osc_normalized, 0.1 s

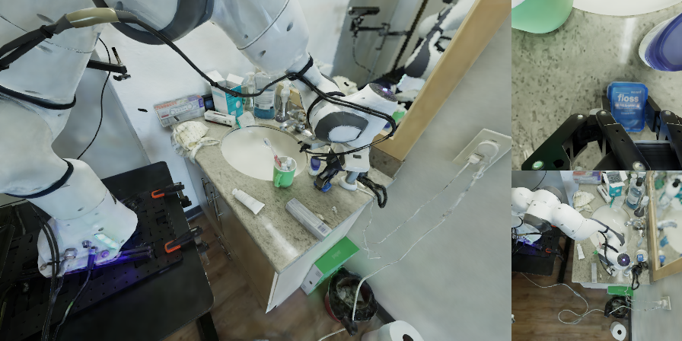R 649 -170 13, -3 15 -99, 98 20 0, 40. Camera 209 -441 518, 37 61 -70, 86 -50 1

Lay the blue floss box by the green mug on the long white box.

[-0.025, -0.009, 0.069, -0.001, -0.004, 0.000, 0.99]
